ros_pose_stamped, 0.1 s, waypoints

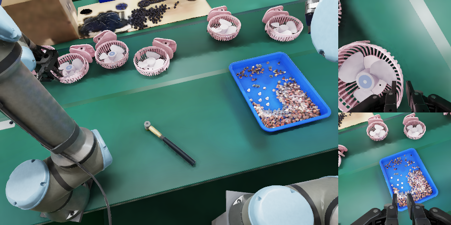R 370 -366 416, 47 0 -88, 0 -100 0, 19. L 466 502 75, 18 -4 -98, -96 19 -18, 19. Camera -76 -102 738, 51 12 -85, 12 -99 -7
right_pose: {position: {x: 0.3702, y: -0.3660, z: 0.4156}, orientation: {x: -0.970, y: 0.001, z: -0.244, w: 0.001}}
right_gripper: {position: 0.0194}
left_pose: {position: {x: 0.4655, y: 0.5017, z: 0.0747}, orientation: {x: -0.632, y: 0.770, z: -0.071, w: 0.056}}
left_gripper: {position: 0.0193}

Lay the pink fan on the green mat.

right_gripper: {position: 0.0198}
left_pose: {position: {x: 0.4651, y: 0.5006, z: 0.0739}, orientation: {x: -0.630, y: 0.771, z: -0.072, w: 0.055}}
left_gripper: {position: 0.0000}
